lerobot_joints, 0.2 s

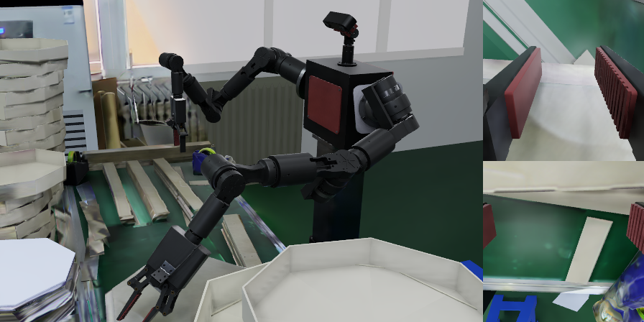R joints -69 61 125 -111 45 142 15, 444 -427 188, 0 2 -100, 2 -100 -2, 86. L joints 23 47 -70 -23 -58 57 -40, 825 695 210, 62 -2 -79, 59 -65 48, 40. Camera 938 1678 920, -32 -88 -34, -94 34 0
{"right_j1.pos": -68.5, "right_j2.pos": 61.1, "right_j3.pos": 124.9, "right_j4.pos": -110.9, "right_j5.pos": 45.0, "right_j6.pos": 142.3, "right_j7.pos": 15.3, "right_grip.pos": 100, "left_j1.pos": 23.3, "left_j2.pos": 47.1, "left_j3.pos": -70.0, "left_j4.pos": -23.2, "left_j5.pos": -57.5, "left_j6.pos": 57.0, "left_j7.pos": -40.4, "left_grip.pos": 46}

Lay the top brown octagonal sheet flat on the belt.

{"right_j1.pos": -68.0, "right_j2.pos": 61.0, "right_j3.pos": 124.7, "right_j4.pos": -110.7, "right_j5.pos": 44.9, "right_j6.pos": 142.4, "right_j7.pos": 15.4, "right_grip.pos": 100, "left_j1.pos": 22.8, "left_j2.pos": 47.4, "left_j3.pos": -70.0, "left_j4.pos": -22.1, "left_j5.pos": -57.6, "left_j6.pos": 57.0, "left_j7.pos": -39.9, "left_grip.pos": 49}
